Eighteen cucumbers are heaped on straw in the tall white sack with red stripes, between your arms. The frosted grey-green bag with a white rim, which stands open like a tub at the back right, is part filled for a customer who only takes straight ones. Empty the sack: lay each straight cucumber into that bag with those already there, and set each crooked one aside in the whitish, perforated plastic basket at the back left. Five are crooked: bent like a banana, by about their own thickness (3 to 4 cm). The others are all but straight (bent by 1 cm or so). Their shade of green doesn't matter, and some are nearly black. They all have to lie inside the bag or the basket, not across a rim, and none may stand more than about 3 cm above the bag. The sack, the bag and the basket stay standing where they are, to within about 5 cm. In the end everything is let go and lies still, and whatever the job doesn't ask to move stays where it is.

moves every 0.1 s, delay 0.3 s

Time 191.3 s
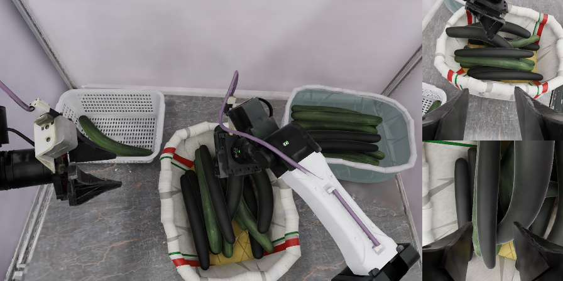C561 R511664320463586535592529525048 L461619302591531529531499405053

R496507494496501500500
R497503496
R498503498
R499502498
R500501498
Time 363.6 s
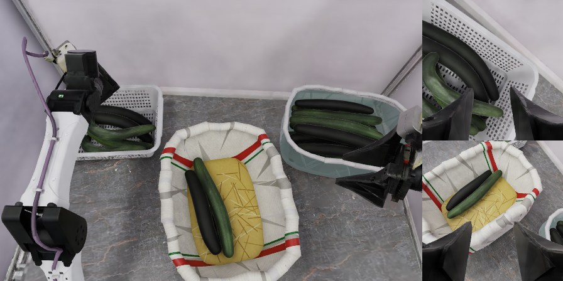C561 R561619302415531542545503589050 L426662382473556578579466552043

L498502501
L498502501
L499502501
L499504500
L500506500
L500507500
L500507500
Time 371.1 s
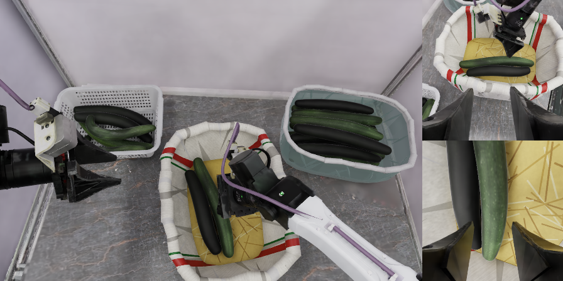C561 R512690303463588529592530527046 L461619302591531529531498405043

R491507504500496498500
R494508504499497498500
R496508503500497497500
R497506503500497497500
R497504504500497498500
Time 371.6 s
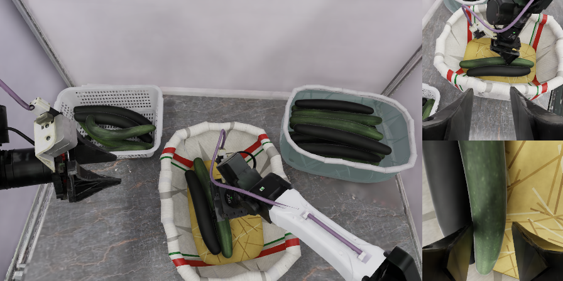C561 R510697303466591523592528528046 L461619302591531529531498405043

R497503504500497498500
R497506503500497498500
R497508502499497497500
R497510502499497497500
R497510502499497497500
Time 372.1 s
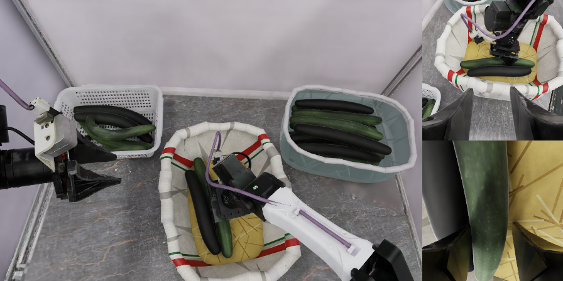C561 R509699303467592521592527528046 L461619302591530529531499405043

R497510502500497498500
R497510502500497498500
R497510502500497498500
R497510502500497498500
R497510502500497498500
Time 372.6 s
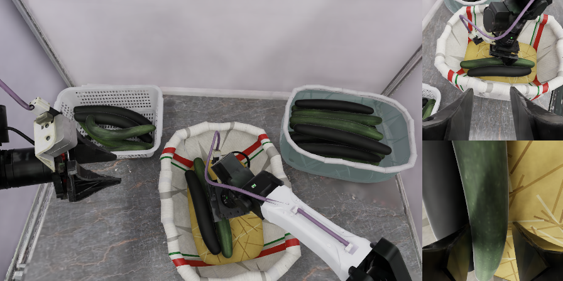C561 R509699303468593520592526528046 L461619302591531529531499405043

R497510502500497498500
R497510502
R497510502
R497510502
R497510502
R497510502
R497510502
R497510502
R497510502
R497510502500498498476
R497510502500498499476
R499510502500498498483
R501509502500498498488
R501509502500498498488
R501509502500498498488
R501506502
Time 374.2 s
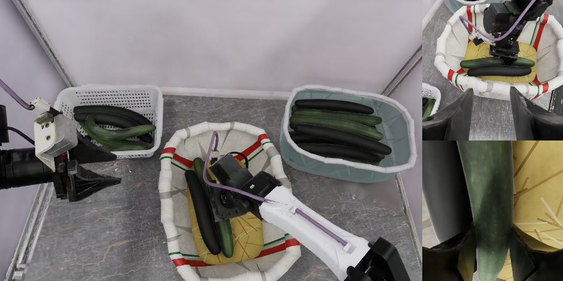C561 R508699303467592520592526529035 L461619302591531529531499405043

R501504502501498499490
R502495503502499501490
R503487504504499502490
R505471505504499502490
R507456507504499502490
R510440509504499502490
R508426511505499504490
R509426512505500504490
R512433507503500503490
R513452501
R511468498
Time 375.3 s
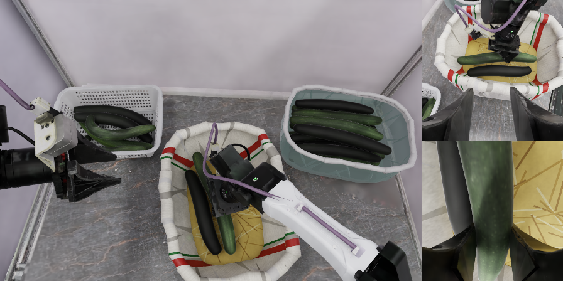C561 R508684306467592522592526530035 L461619302591531529531499405043

R509481497
R507483499
R504482502503500503490
R503481504503500504490
R502482505504500504490
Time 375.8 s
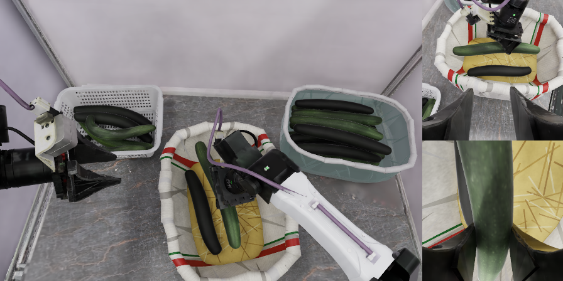C561 R511679305469593520592524530035 L461619302591531529531499405043

R501483504503500504490
R499486501503499504490
R499489498502499503490
R498492497
R498495497
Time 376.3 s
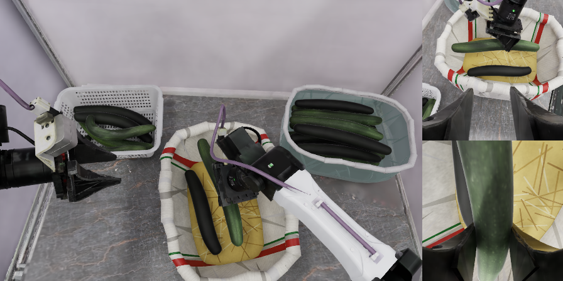C561 R512677307468592522592524530035 L461619302591531529531499405043

R498499498
R498502499
R499503499
R499503500
R499503500
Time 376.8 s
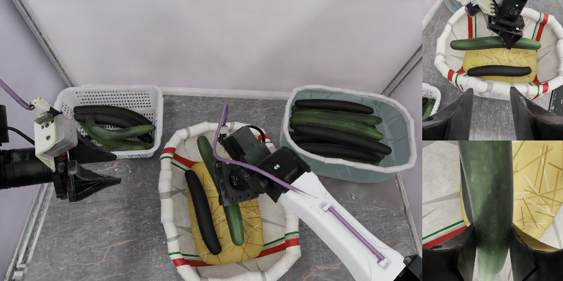C561 R512674306466591524592526531035 L461619302591531529531499405043

R500503500
R500503501
R500503501
R500503500
R500502500
R508494502500497498490
R516485504500495496490
R528474507501492494490
R539467511503490493490
R545474512503489491490
R548484508501488488490
R543492504499488488490
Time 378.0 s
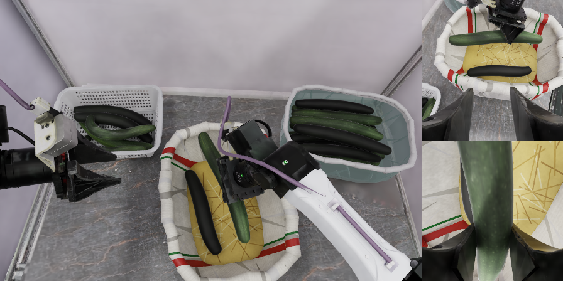C561 R517665308465590526590524536035 L461619302591531529531499405043

R542495507500487488490
R543497511501487488490
R544498514502487488490
R545500517503486488490
R545502519503485488490
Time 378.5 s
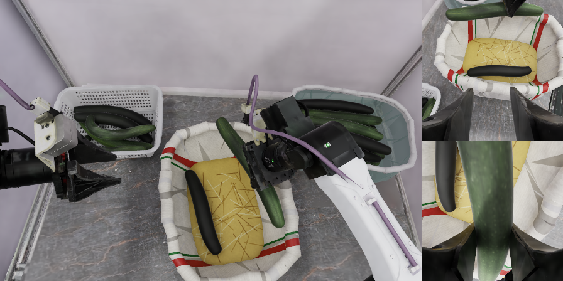C561 R533657312470591528587514547035 L461619302591531529531499405043

R545504521503485488490
R533506516502488490490
R532508518502488490490
R533508519502486490490
R539509524503485489490
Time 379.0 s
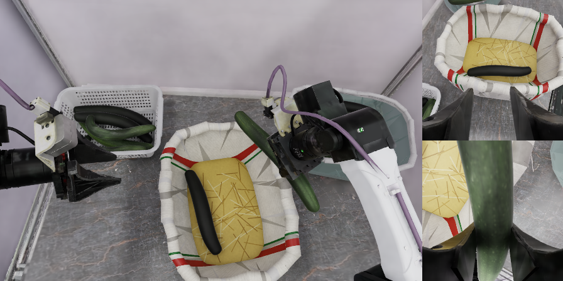C561 R549655319476592531581502558035 L461619302591531529531499405043

R533508521502488491490
R534510521502488491490
R533510522502486491490
R537511525503484491490
R530510522502487493490
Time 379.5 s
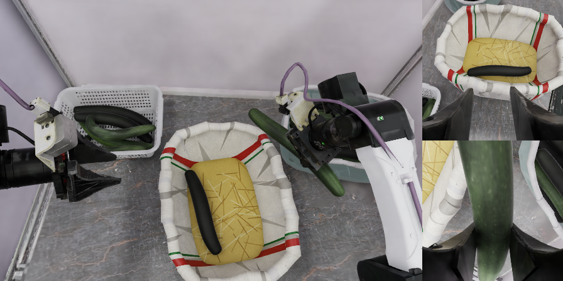C561 R561656326480592532573492568035 L461619302591531529531499405043

R531512523501487494490
R529513525502486494490
R533514528503484494490
R525514521501487496490
R527516523502486496490
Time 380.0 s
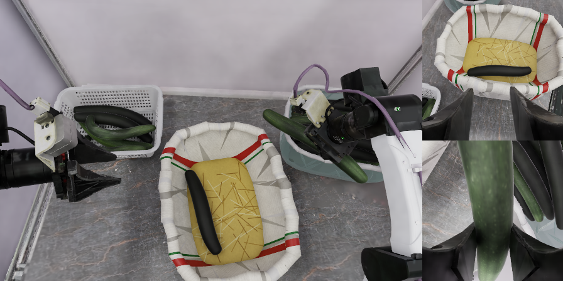C561 R575658334483593533561483578035 L461619302591531529531499405043

R527517525502485497490
R530519527502484497490
R533524527501484498490
R534529526501484499490
R527527521500484500490
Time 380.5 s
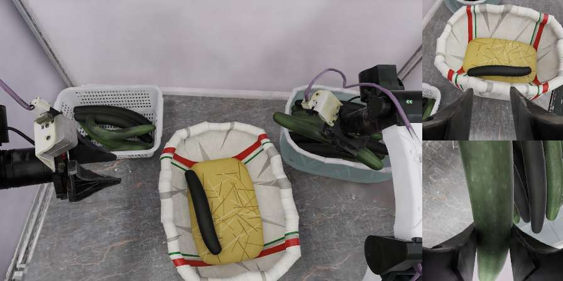C561 R588663340483593533548479585035 L461619302591531529531499405043

R524531518499484501490
R521536515497484503490
R515531512497486504490
R513537506494488506490
R510541502492489507490
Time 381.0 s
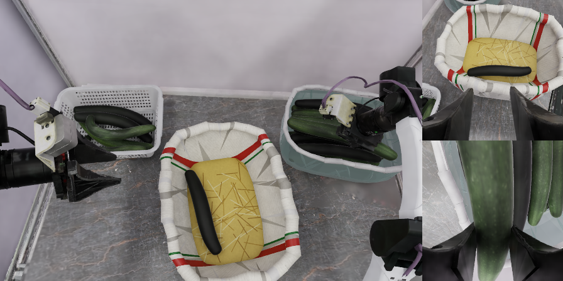C561 R599672346480593530536478591035 L461619302591531529531499405043

R504533499493492507490
R501538494490493509490
R498543490487495510490
R495543489488496510490
R495544488489497508490
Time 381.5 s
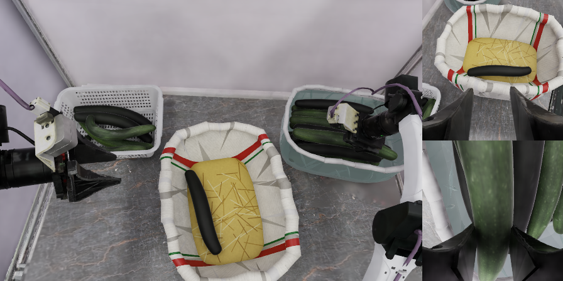C561 R606683348474594523527484595035 L461619302591531529531499405043

R494535488491498507490
R494524492494499505490
R494513495497499505514
R494510494496499505514
R494508492496499505512
